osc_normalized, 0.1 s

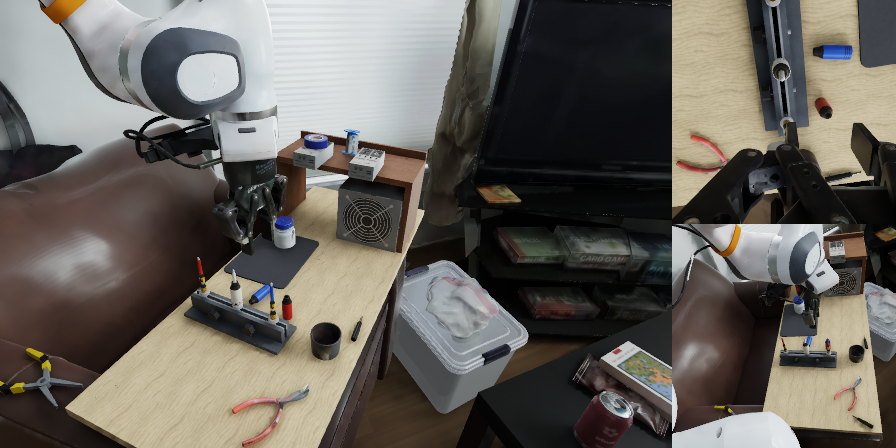R 478 -107 400, 3 -1 -100, 98 -17 3, 45. Camera 45 -392 744, 81 29 -52, 36 -93 4

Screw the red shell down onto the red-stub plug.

[0.013, -0.018, -0.004, -0.002, 0.000, 0.113, -0.01]
